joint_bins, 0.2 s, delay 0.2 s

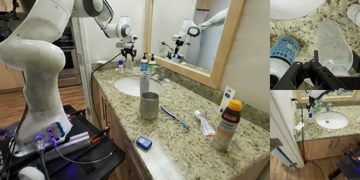R joints 20 40 0 -79 -1 134 -1, 747 266 121, 23 7 -97, -34 94 -1, 60. Camera -96 -579 392, 66 61 -43, 68 -73 2

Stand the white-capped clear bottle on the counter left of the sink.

128 128 128 128 128 128 128 59
